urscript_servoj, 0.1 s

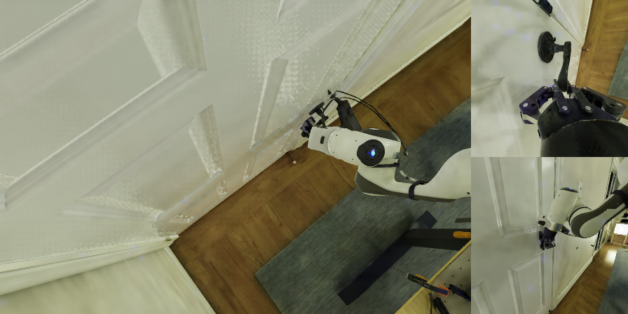R joints -5 47 17 -88 -48 158 -42, 799 146 91, 50 -3 -87, -87 4 -50, 23. Camera 715 532 1284, 14 -12 -98, -65 -76 0
servoj([-0.0802, 0.8242, 0.3039, -1.5376, -0.8305, 2.7638, -0.7393])
rq_move(188)

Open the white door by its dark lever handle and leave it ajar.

servoj([0.0363, 0.8393, 0.2047, -1.4917, -0.8949, 2.6792, -0.6826])
rq_move(255)
